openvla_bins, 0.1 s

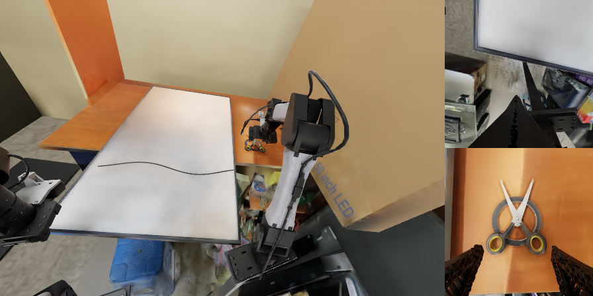R 182 -38 834, -12 35 93, 99 11 9, 86. L -399 196 372, -16 69 70, 97 -3 25, 0. Camera 566, 16 -73 -66

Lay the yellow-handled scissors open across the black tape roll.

128 129 128 128 128 128 236 128 128 128 128 128 128 0
